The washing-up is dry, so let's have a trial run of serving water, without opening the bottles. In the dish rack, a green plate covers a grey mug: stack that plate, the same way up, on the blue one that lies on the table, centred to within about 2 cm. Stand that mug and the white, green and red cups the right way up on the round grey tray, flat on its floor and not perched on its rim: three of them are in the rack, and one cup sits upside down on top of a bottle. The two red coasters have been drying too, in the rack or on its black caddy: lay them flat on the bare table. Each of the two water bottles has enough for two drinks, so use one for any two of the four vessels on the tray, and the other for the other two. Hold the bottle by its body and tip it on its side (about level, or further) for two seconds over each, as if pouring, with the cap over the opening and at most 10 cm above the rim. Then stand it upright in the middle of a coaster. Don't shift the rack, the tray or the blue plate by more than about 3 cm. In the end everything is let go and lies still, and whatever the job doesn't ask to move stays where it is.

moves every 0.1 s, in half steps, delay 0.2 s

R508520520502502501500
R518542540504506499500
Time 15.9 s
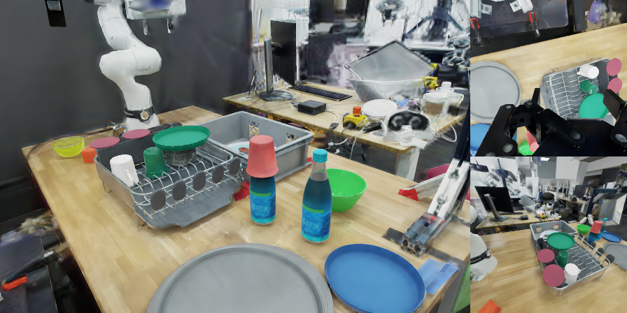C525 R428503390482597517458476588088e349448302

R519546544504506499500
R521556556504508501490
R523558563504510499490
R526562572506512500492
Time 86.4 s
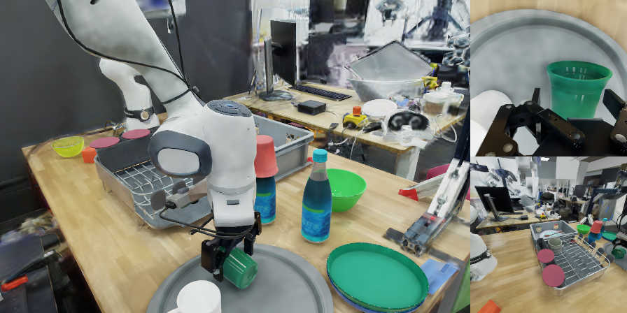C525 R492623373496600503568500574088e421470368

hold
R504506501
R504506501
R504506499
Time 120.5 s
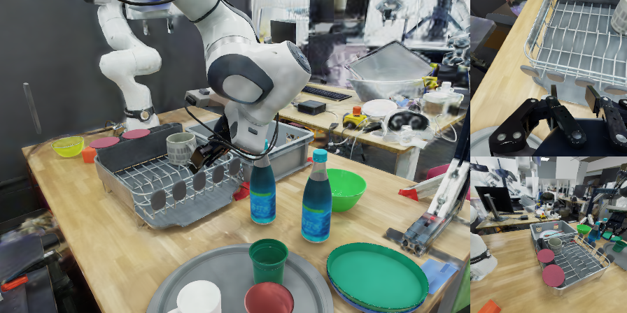C525 R474584420440574532556510582046e431466345

R473484578483486482500
R481486563488488485500
R479488569489490483493
R480492571489490482493
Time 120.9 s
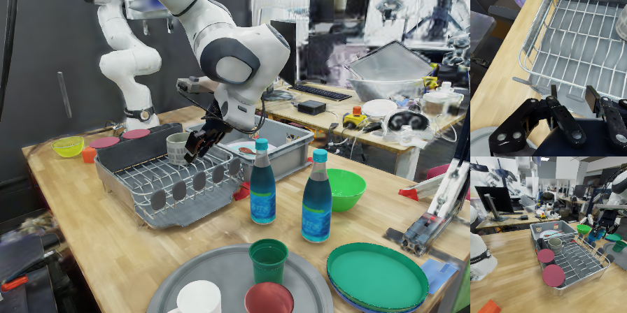C525 R470582430443580521550514586046e428466351

R476492583488488479494
R481496568493492483500
R479496575494492481500
R480498578494492479500
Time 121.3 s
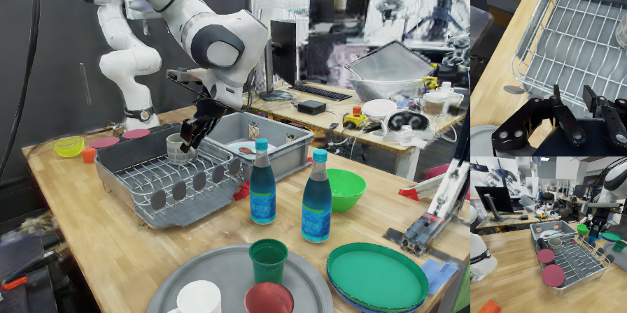C525 R465580439449585511545516588039e425466357

R478498588493490477500
R482498572496492482500
R480500578496494480500
R481500580498494476500
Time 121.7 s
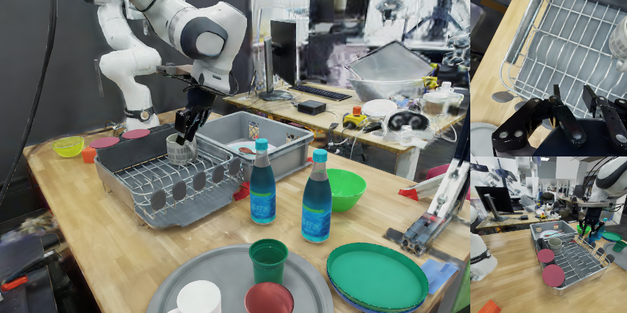C525 R461580450457590504542516589038e422467363

R478500590497494472500
R482500572499494478500
R479500575500494477500
R482502576501494473500
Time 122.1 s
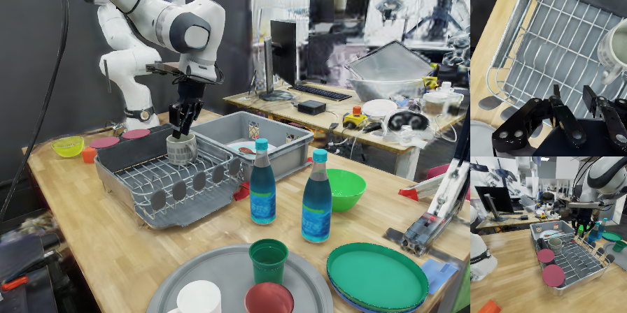C525 R457579460468595500541514590038e419469368

R482502583500494470500
R484502571500496477500
R484500566501496479500
R491502558502496482500
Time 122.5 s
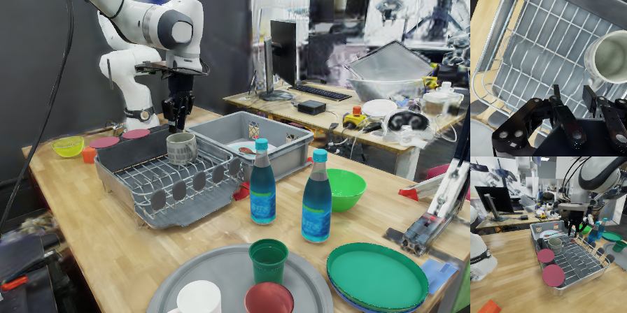C525 R452579472482598496539511592038e414471374

R494502553501496484500
R496502547503496486500
R496502543502498488500
R496500537503498491500
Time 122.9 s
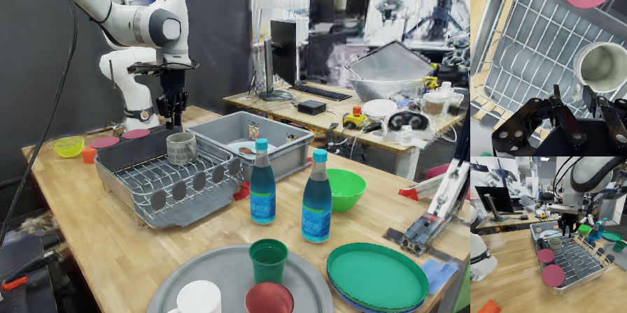C525 R450579478489599495538509592038e411473378

R497500533503498491500
R496500530503498492500
R496500530503498492500
R496500530503498492500
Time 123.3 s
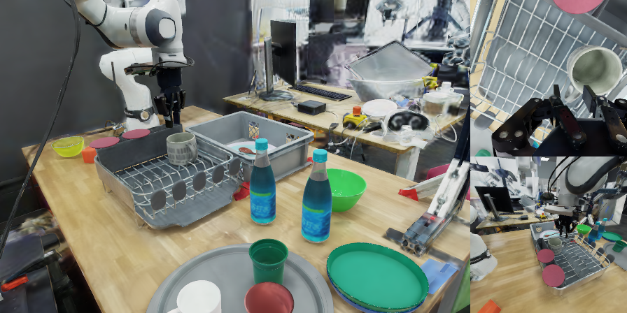C525 R449579482494600494537508592038e410474381

R496500524502498494500
R499500516
R501500511
R501500509
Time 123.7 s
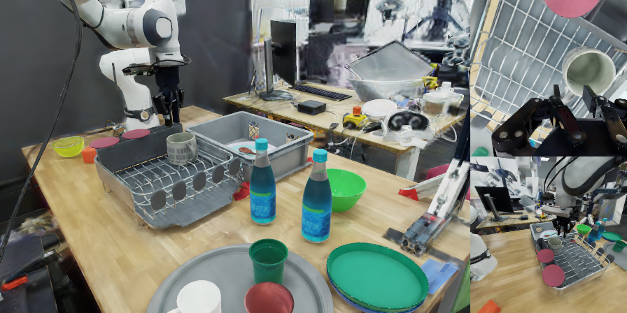C525 R448579485498600494537506593038e408476382

R502500507
R499500508
R500500506
R498500506
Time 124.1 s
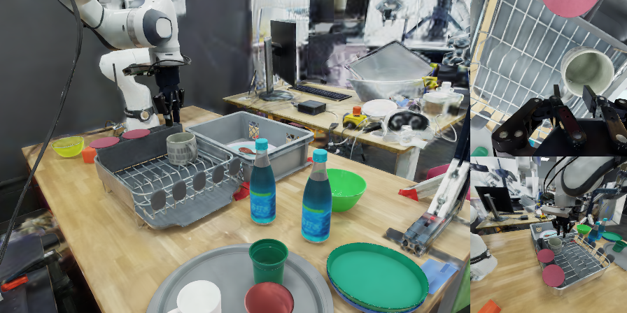C525 R449579485498600494537506593038e408476383

R499500504
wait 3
R496526501
R494552500
R491580497
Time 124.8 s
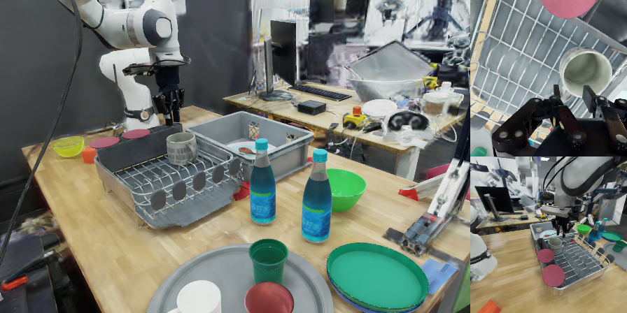C525 R449579486498600495537505593038e408477383

R490598492
R492580491
R496574488
R498568489
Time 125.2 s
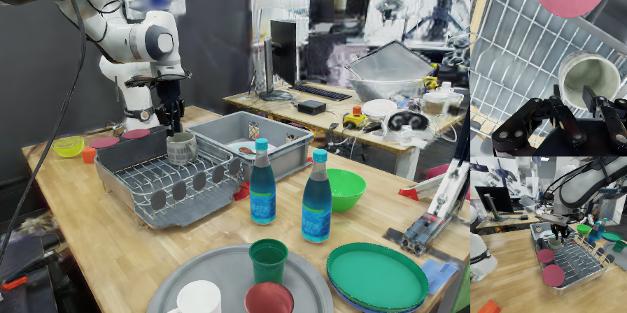C525 R448590486498600495536505593038e409480385

R499554489
R499544489
R499524489
R501510492
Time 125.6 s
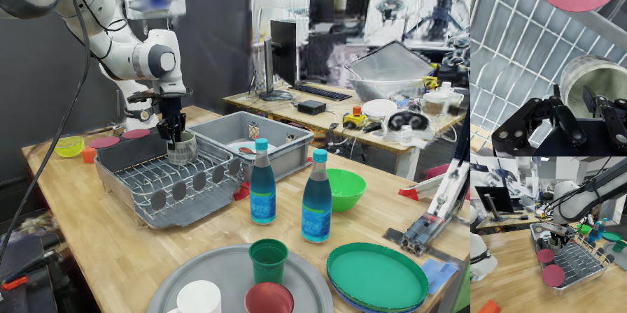C525 R447601486497600495536505593038e411485387

R501500492501502498462
R501496492501502498462
R501496490501502498465
R500496487498502499474
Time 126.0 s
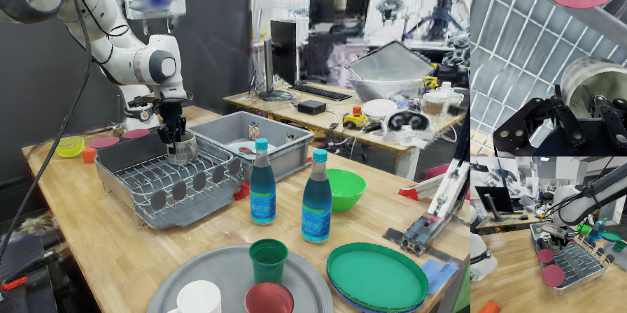C525 R447603486497600496536505593031e411486388

R499494489498502499484
R499492491498502499493
R499490491500502500494
R499490491500500500494
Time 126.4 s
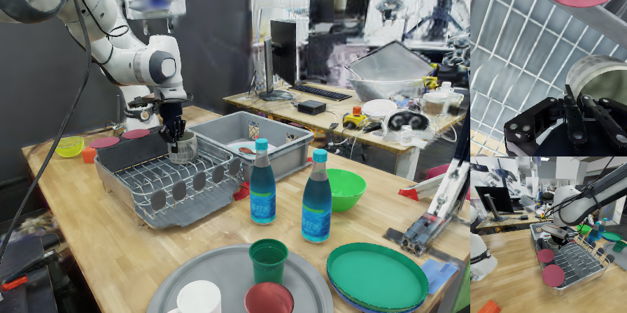C525 R447603486498600496536505593006e411486388

R501468492
R500448494
R499402496
R498362495
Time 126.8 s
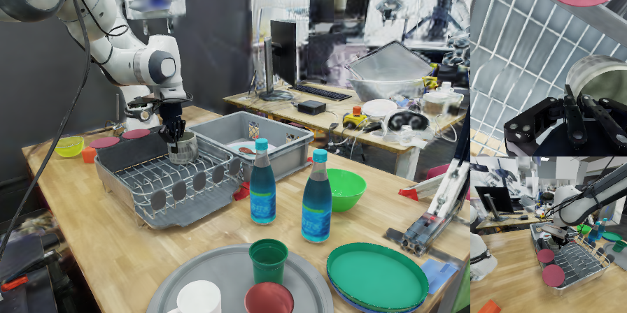C525 R448603485498600495536505593006e411485387

R494332492
R492316491
R490360492
R486412493
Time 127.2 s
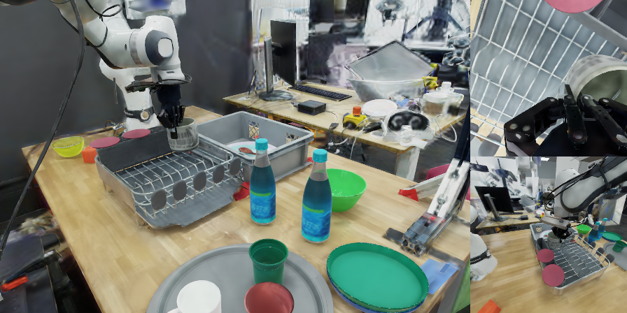C525 R449588486500600496537504593006e409479384

R483462494497500508494
R482490496497500509494
R482496498497500509494
R483494500499500508494
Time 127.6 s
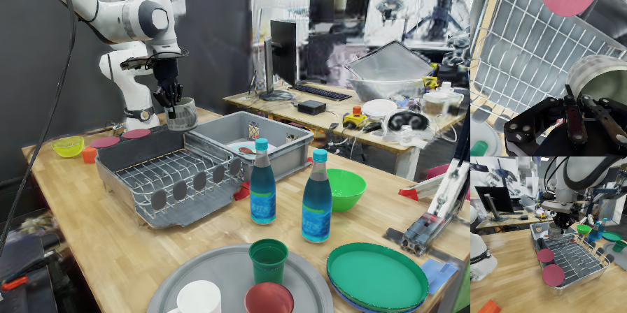C525 R450574485502600496537503593006e407473381

R486490504500498506494
R492490506
R497490503
R503492503
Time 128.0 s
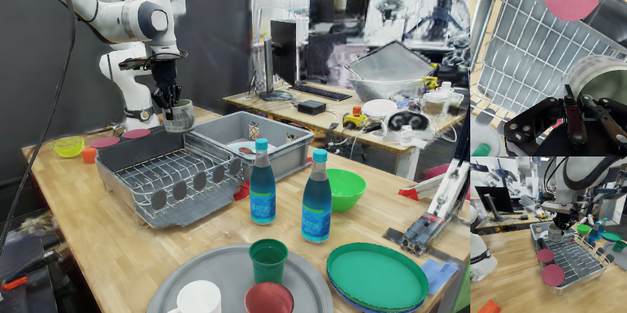C525 R447575484499600495537505593006e407473381

R506494502
R504498501
hold
hold
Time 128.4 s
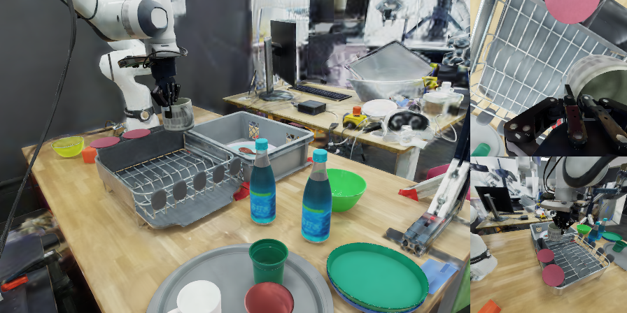C525 R447573485498600495536505593006e407473381

hold
hold
R508502471500514500494
R514500441500526500494
R514500441500524500494
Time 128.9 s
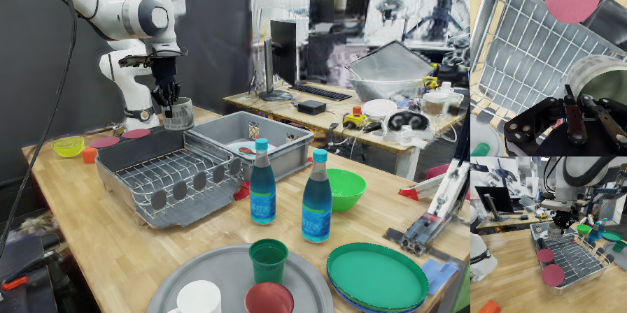C525 R447573485498600495536505593006e407472380

R515494425501530496494
R515490414504536495494
R511490413504538493494
R513488401503540492494
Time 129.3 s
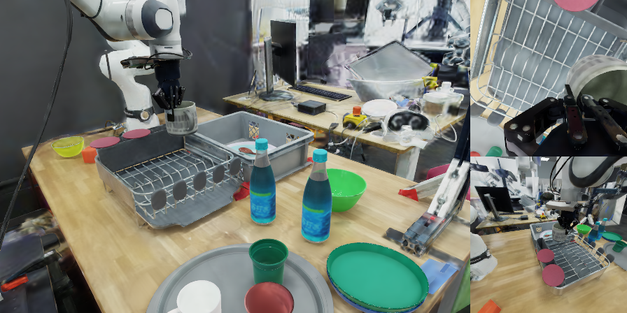C525 R450574478495600494546508589006e408470377

R514488393503544492494
R510488402504540493494
R512488398504542493494
R513488394504544493494
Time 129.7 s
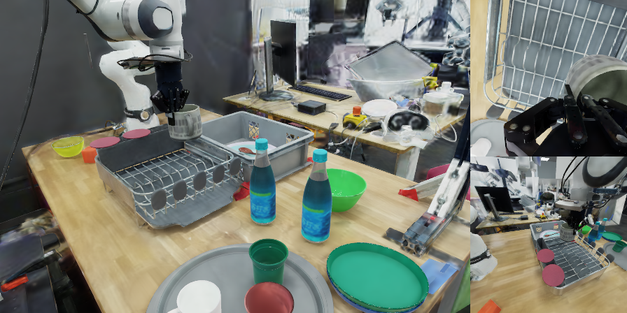C525 R453573465495600494562508578006e406462370

R512490405504542493494
R513490401504544493494
R514490397504546493494
R511490406504540493494
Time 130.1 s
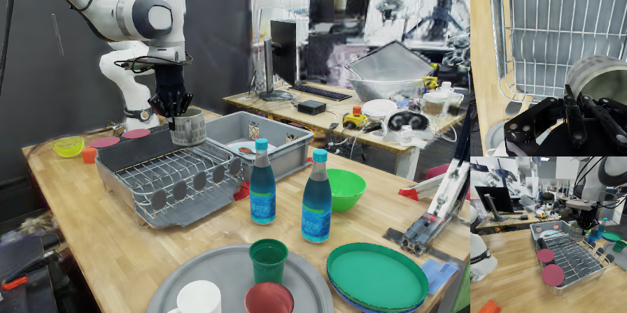C525 R456573454495600495574508567006e404457363

R512490403504542493494
R513488401504544493494
R510488410504540493494
R512488405505542491494
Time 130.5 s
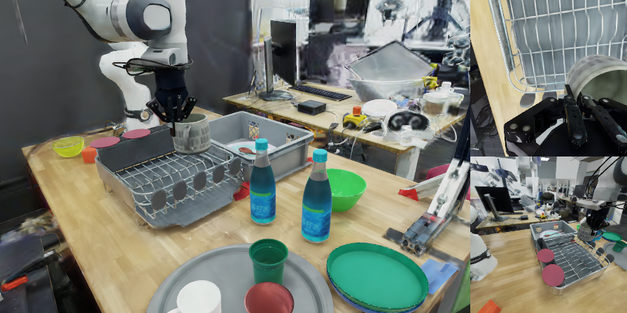C525 R458572441494600495585507552006e402452357

R512490403505544491494
R510490410505542491494
R512494405506542494494
R512498403506544494494
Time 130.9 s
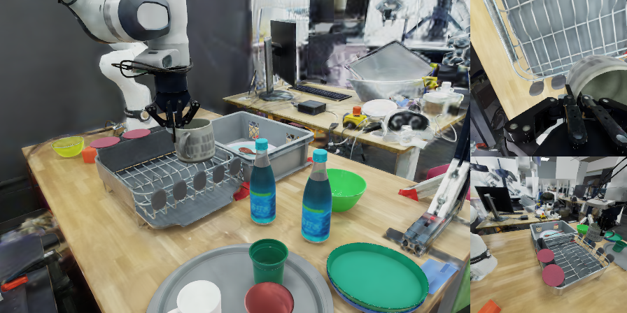C525 R461572429495600496593506535006e399449351

R513500407506542494494
R512508403504542493494
R512514403505540491494
R512520403505542491494
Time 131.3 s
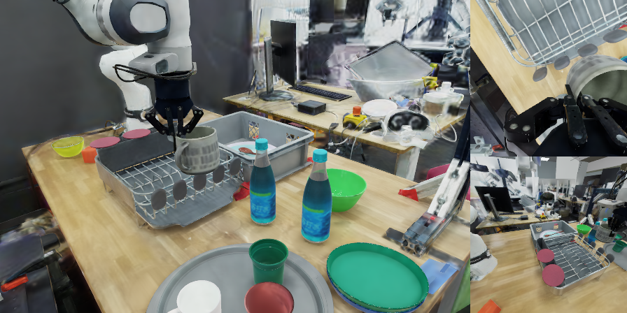C525 R464572416494600497598506517006e397446345

R512530405504540493494
R511538406504538493494
R510544408504536493494
R506532434504528493494
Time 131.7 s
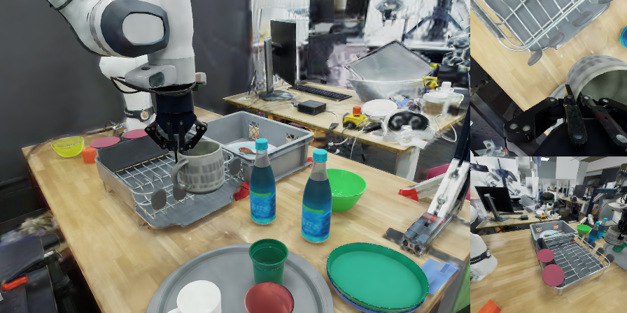C525 R467578402495600497600505498006e396445341

R504538438504526493494
R507546443504526493494
R509558436504528493494
R510550446504522493494
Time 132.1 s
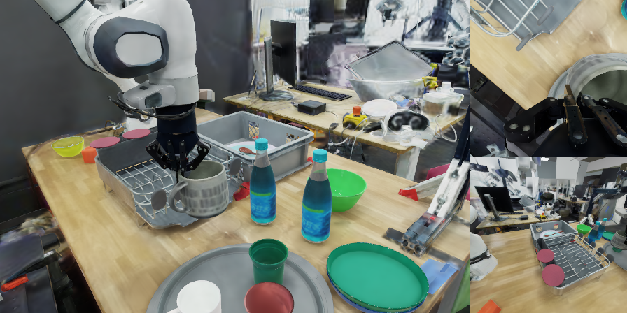C525 R468583393495600498599505488006e397445339

R510558446503522492494
R512564447503522492494
R514572441502524494494
R511558451502520494494
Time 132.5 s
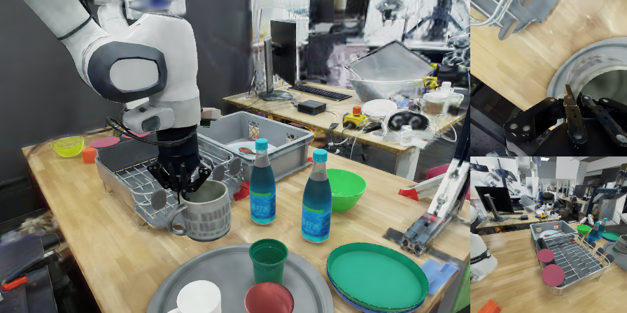C525 R470591385496600499598504479006e400446340

R509560461502516494494
R507558475502510494494
R506558481503508492494
R506554483502506494494
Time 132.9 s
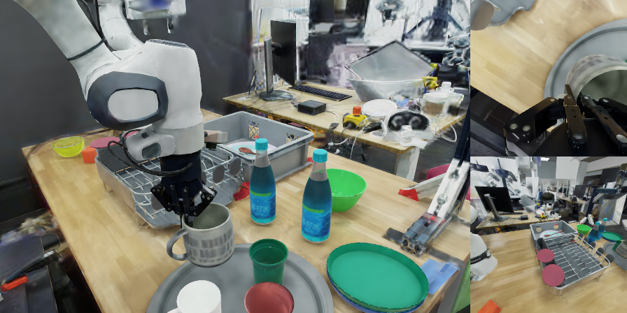C525 R471601379495600500595504470006e406449344

R505546485502504494494
R505532487502502494494
R507524492502502494494
R508518494503502492494
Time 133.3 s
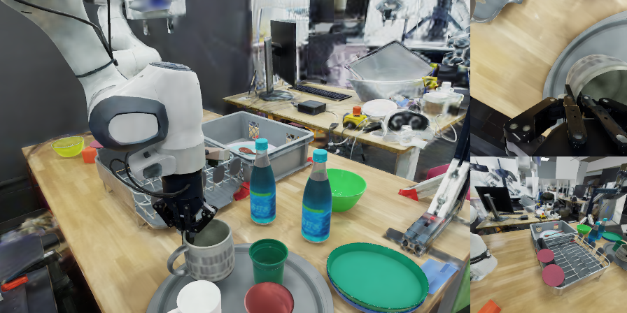C525 R471608377495600499595504468006e410452347

R510518497503502492494
R508518496502500494494
R508520494502500494494
R508520494502500494494
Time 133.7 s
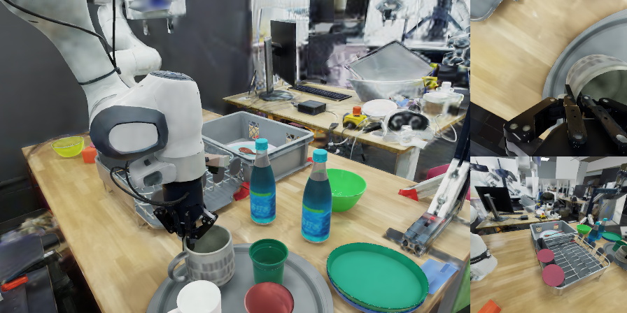C525 R470611377496600499595504468006e413454348

R509514492502502494494
R508508494502502494494
R508502494503502492494
R508500494503500492494
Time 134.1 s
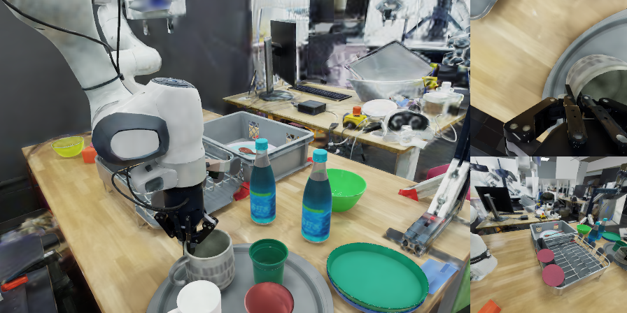C525 R470614377495600499595504468006e415455349

R508498494503500492494
R506498494502502494494
R503500492
R498500493
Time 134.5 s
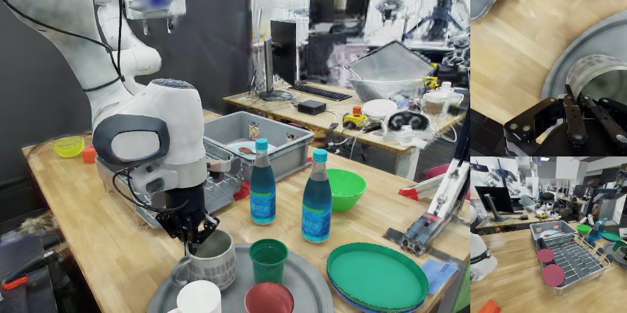C525 R472614377497600500595503468006e415455350

R496500494
R495498496
R496498499
hold
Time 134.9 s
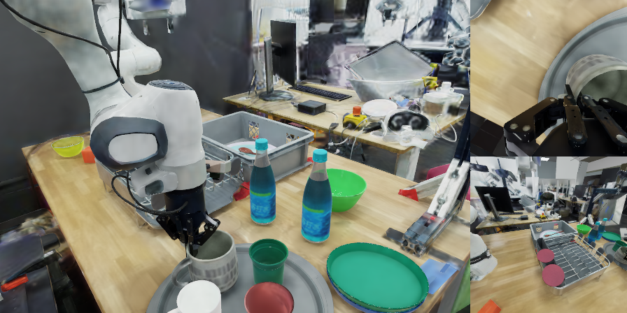C525 R472614377498600500594502467006e415455350

R499496502
R499496502
R499496502
R499496502
R500496500
R500496500
R500496500
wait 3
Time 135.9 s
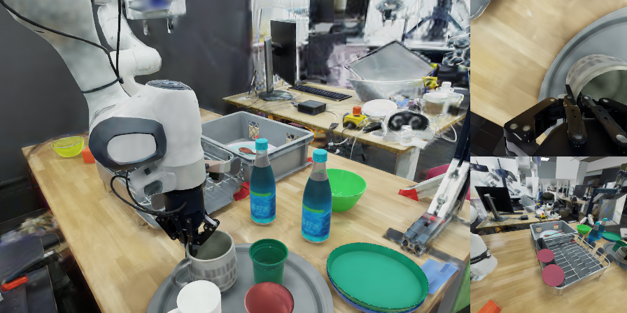C525 R472614377498600500594502467006e415455349

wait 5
R500502500
R498506499
R498508499
R499508497
R500508500500498500528
R502506501500500500528
R502506501500500500527
R500506500500500500518
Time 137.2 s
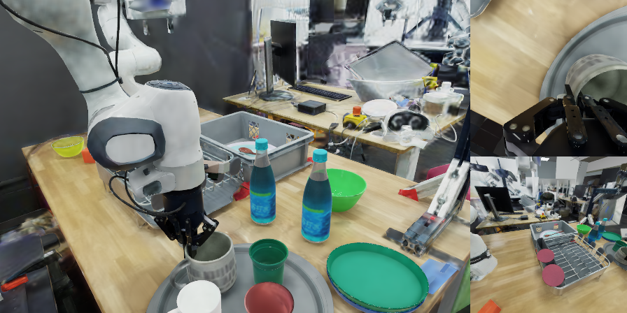C525 R471614376498600500595502467017e415455349

R500472500500500500509
R498436499
R487400514500486500513
R472374526497472501513
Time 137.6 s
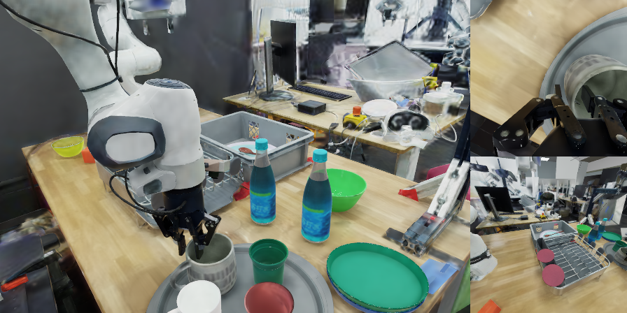C525 R472613377499600501595501467035e413454348

R457376540497458501526
R446388545497450501517
R441410548496446501527
R441426549496444501520
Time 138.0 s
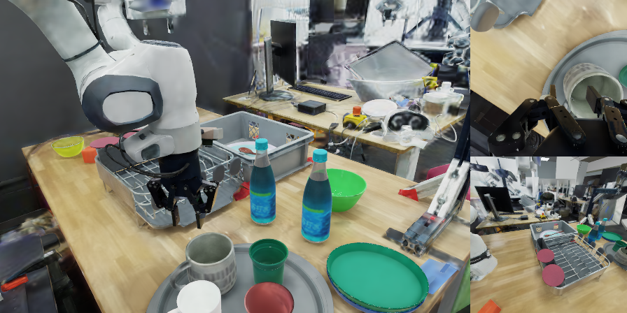C525 R471597383499600502598501480052e403447342

R441444556494444500519
R442454558494444500510
R457472538494458500508
R460480541494460500505
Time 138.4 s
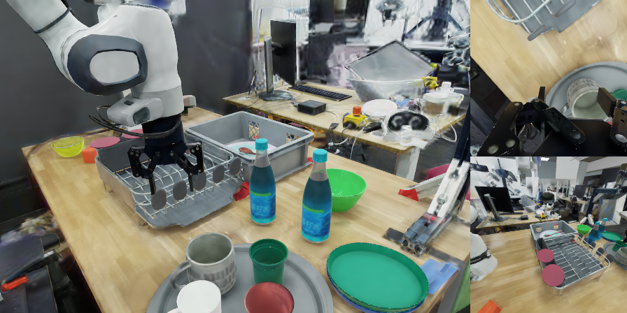C525 R463585393499600503600501508079e393443337

R460484548494456500500
R470490538493464502500
R466492550493462502500
R463494559494458500500
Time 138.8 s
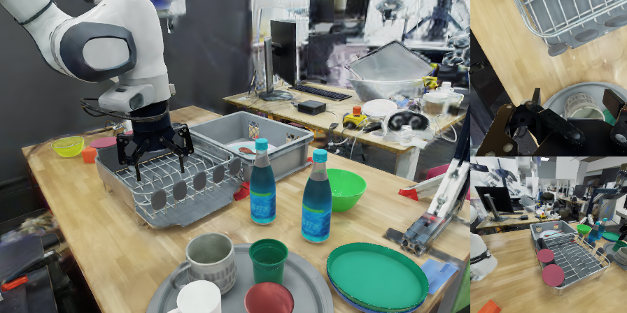C525 R455581402499600503595500531087e390443336

R470498549494466500500
R465502558494462500500
R462504563492458499500
R471508554492464499500
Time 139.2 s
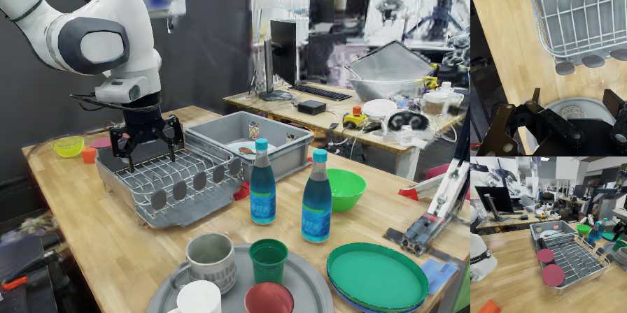C525 R450580409499600503589499546087e388443337

R469510561491462501500
R467512567491458501500
R474514557491466501500
R470514564492462499500
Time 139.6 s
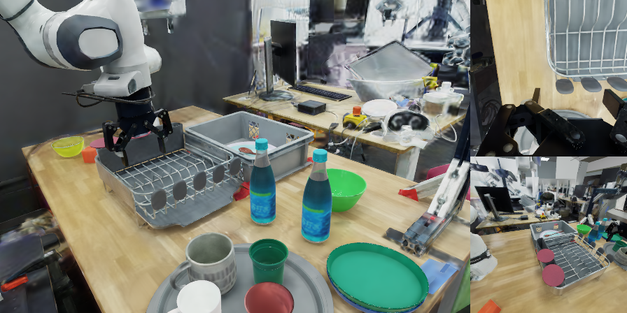C525 R444579417499600503578499562087e388443340

R466514569492458499500
R474514559492464499500
R469514566492462499500
R468514569492458499500
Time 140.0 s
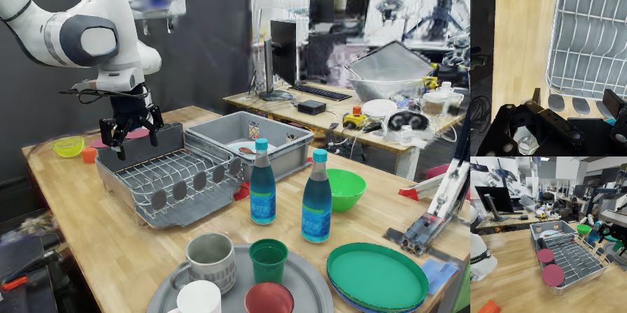C525 R438579427499600503565498576087e389444343

R474514559492464499500
R469514566492462499500
R465514571492458499500
R473514560492464499500
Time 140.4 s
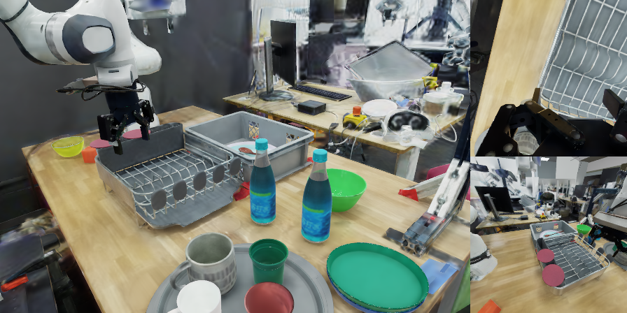C525 R432579436499600503549498587087e390445347

R469516566494462500500
R467516571492458497500
R475516559492466497500
R471518566492462497500
